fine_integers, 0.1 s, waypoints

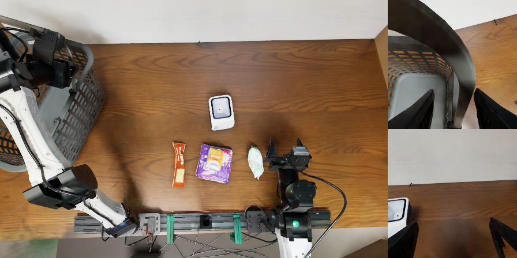R 242 -261 184, 99 -7 -10, -7 -100 2, 81. L 434 377 342, 64 -22 -73, -31 -95 1, 45. Camera 39 30 944, 32 0 -95, -2 -100 0
24206,-26094,18396,22798,-498,20709,8074,43437,37694,34194,27801,-4386,10895,4499

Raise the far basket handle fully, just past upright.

24223,-26107,18359,22760,-573,20729,8024,43487,37495,34214,27720,-4362,10958,4616
